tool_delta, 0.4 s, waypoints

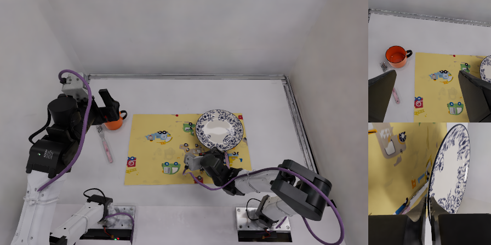R 117 887 402, -22 49 84, 11 -84 53, 5. L -266 570 416, 7 32 95, 99 -17 -2, 91. Camera 965, -1 85 52, 100 1 0

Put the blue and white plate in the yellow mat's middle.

R571484491506535489495 L500500500
